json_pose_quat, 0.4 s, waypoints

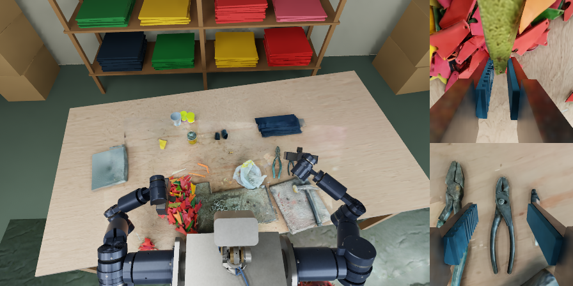R 601 -408 103, 53 -9 -84, -18 -98 -1, 43. L 329 314 105, -2 5 -100, -100 2 2, 12. Camera -98 41 1363, 54 1 -84, -2 -100 -2
{"right": {"position": [0.601, -0.408, 0.103], "rotation": [0.022, 0.956, -0.087, 0.278], "gripper": 0.043}, "left": {"position": [0.329, 0.314, 0.105], "rotation": [0.009, -0.700, 0.714, 0.024], "gripper": 0.012}}

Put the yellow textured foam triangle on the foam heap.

{"right": {"gripper": 0.042}, "left": {"position": [0.350, 0.273, 0.073], "rotation": [0.038, -0.632, 0.773, 0.034], "gripper": 0.005}}
